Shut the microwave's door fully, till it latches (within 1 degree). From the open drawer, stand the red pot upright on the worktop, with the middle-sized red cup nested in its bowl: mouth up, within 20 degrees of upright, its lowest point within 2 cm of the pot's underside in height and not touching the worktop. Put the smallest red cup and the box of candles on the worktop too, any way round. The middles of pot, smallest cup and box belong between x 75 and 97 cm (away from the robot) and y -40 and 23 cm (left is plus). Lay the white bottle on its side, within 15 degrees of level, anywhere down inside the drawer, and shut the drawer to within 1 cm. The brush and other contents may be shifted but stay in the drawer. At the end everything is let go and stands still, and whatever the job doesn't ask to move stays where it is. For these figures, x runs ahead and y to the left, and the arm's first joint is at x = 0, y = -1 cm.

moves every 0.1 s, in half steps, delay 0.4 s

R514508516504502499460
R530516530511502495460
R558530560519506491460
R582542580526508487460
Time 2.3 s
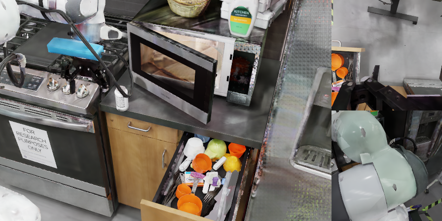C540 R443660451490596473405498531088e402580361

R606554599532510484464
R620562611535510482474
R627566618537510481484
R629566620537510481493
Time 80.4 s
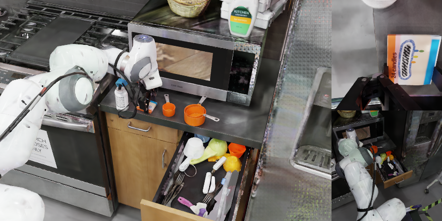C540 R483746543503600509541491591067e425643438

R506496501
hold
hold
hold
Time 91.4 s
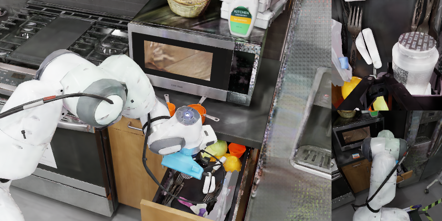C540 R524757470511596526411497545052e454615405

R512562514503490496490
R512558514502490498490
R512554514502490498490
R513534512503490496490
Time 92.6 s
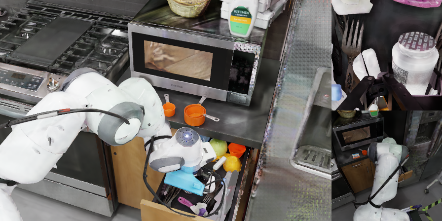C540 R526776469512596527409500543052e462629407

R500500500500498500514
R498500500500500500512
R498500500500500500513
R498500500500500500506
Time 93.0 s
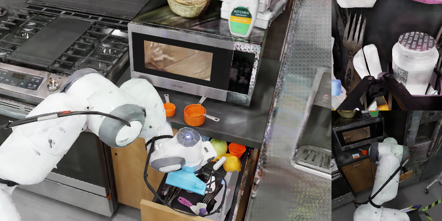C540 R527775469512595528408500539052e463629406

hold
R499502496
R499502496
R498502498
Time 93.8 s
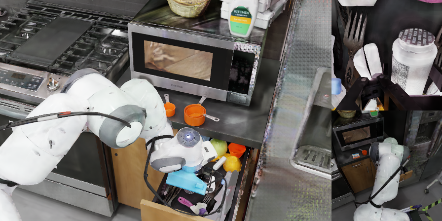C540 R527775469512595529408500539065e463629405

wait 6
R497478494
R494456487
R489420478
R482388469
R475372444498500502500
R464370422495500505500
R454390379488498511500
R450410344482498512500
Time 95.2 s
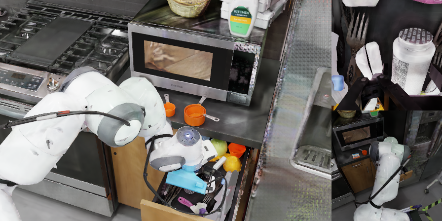C540 R527771468513595529408501539065e462625404

R448428319480496511500
R445438309478496511500
R441450308478494513500
R439458310480494513500
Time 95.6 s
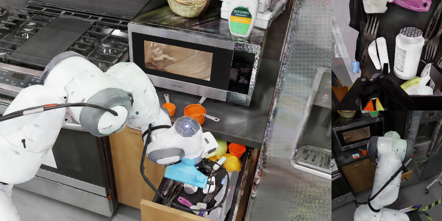C540 R525756459513595527408502539065e456612397

R438478318480494511500
R437496324482494512500
R445528355485494510500
R453552385489496509500
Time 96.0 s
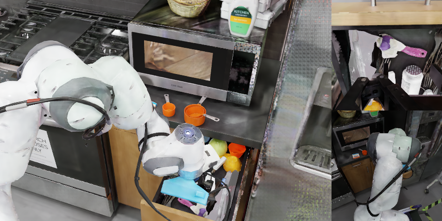C540 R521750432509598516407502537065e449600388

R473576432493496505500
R491596464
R503610492
R511618510
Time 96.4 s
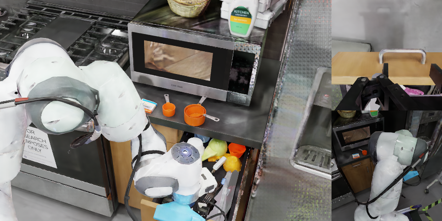C540 R513752406503600507407501536065e447596382

R521598521
R528576528
R534548533
R536528535
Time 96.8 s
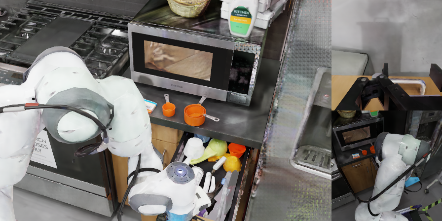C540 R508764399501600504406500534065e453602382

R533512537
R529506536
R525502540
R521502539
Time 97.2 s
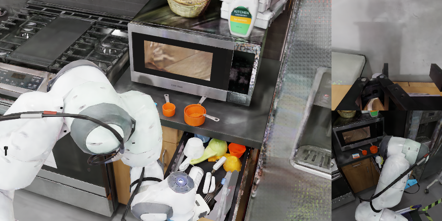C540 R509775402501600504405499533065e462610385

R522504547500506502500
R527504556502506502500
R534502577504506501500
R538502592508506499500
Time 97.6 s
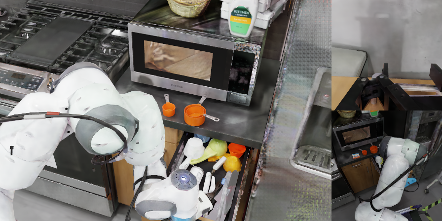C540 R512776406502600505405501532065e463613387

R547504615512504498500
R554504635517504496500
R559504647521504495500
R562504656523506493500
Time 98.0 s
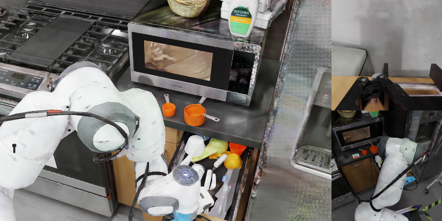C540 R514776410502600505405500532065e463614389

R561504660525506493500
R563504658525506493500
R564506656527506494500
R564506654527506494500
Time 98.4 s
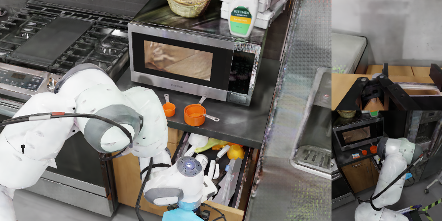C540 R520776427505599513405501532065e464618392

R564506652527506494500
R564506652525506491500
R564506654525506491500
R566506654525506491500
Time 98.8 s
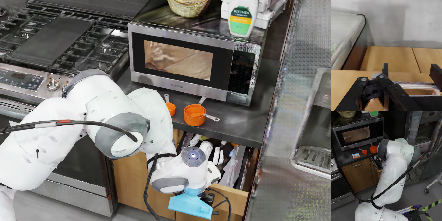C540 R526776444508597522405501532065e467623394

R566508656527506494500
R566508656527506492500
R564508654525504491500
R563508650523504491500
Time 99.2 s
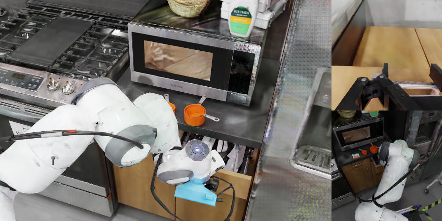C540 R533776463511594532405501532065e470631395

R556508635519504493500
R552506622515502494500
R545506603510502497500
R538504590506502499500
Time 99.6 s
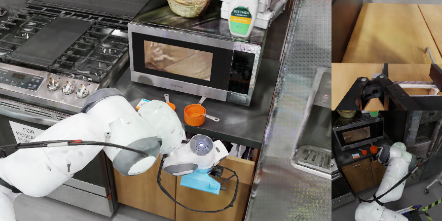C540 R539777481514589543406499533065e472642399

R532502575
R528502564
R523502554
R520500547
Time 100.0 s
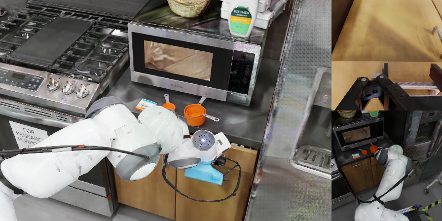C540 R545777495517586549406500534065e472651403

R519500541
R517498539
R515498536
R513498538
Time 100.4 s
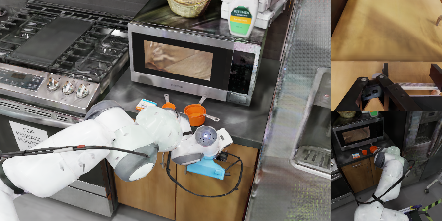C540 R548778502518585549406500534065e470657407

R512496534
R510496530
R507496525
R505494523
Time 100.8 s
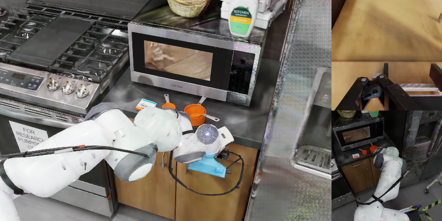C540 R549778504518585549406500534065e469659409

R505494521
R505494521
R504494519
R504494517
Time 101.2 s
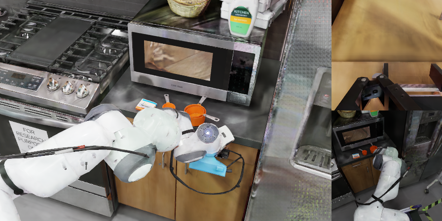C540 R549778505518585550406500534065e468661410

R502494512
R501494508
R501494504
R501494504
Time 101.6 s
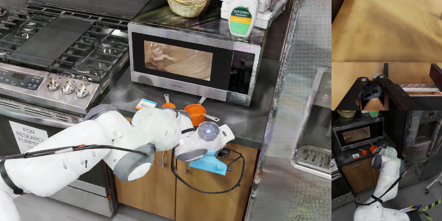C540 R550778507518585549406500535065e468662411

R501494504
R495488489500500500524
R489480474498500500524
R481462447492500503521
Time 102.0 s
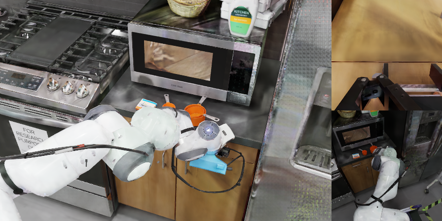C540 R550778507518586549406500535065e467663411

R473446420485500504511
R464420394475500509500
R453406373466500514500
R443410367461500517500
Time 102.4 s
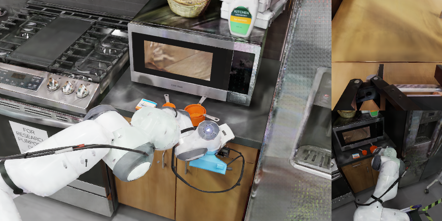C540 R550778507517586549406500534081e467661411

R437420368463502517500
R441442383470504514500
R445464398476504513500
R453488415483502510500
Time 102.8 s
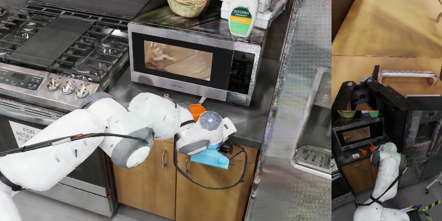C540 R549766499515591540406501533088e466647411

R459502430487502508500
R466510441491502507500
R469512447491502507500
R472510452493502507500
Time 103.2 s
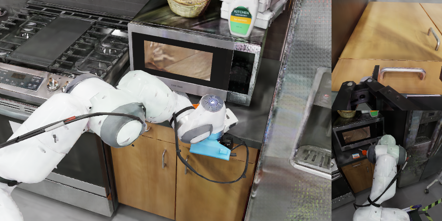C540 R546757492512594531406501533088e462634410

R474508454493502505500
R473508458495502505500
R473514464495502505500
R473518472495500505500
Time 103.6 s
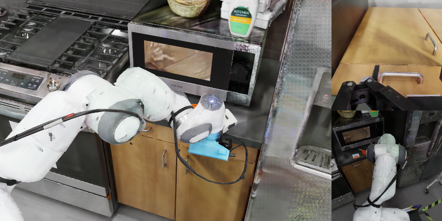C540 R545757489511595528406501533088e461632410

R478520481
R489516490
R498510498
R504502503
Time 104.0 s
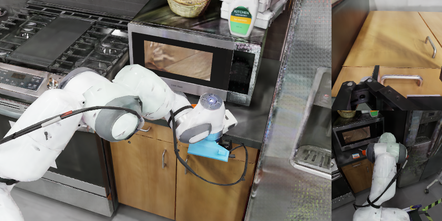C540 R543755486511596527406501534088e460629409

R505500505
R505500507
R505500507
R505500507
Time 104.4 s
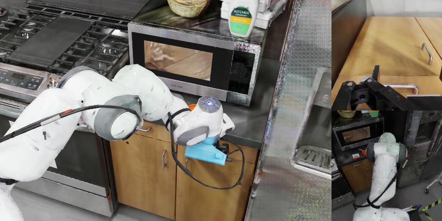C540 R541758483509596525406500534088e460628409

R505500507
R505500507
R505500507
R503502504
R504504503
R502504502
R502504500
R502504500
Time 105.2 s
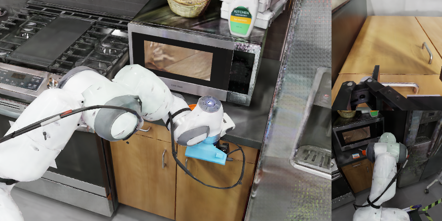C540 R541757484509596525406500534088e460628409

R502504500
R502504502
R502504502
hold
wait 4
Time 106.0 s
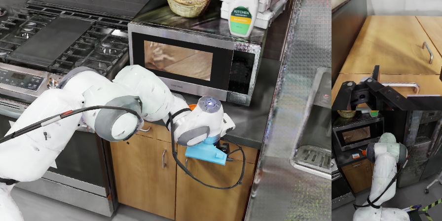C540 R541758484509596525406500534088e460628409

hold
hold
hold
hold
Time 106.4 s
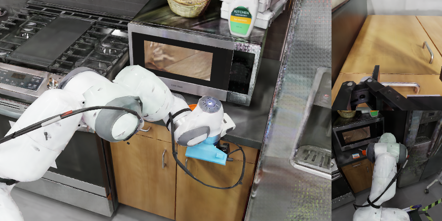C540 R541758484510596526406500534088e460629409

done
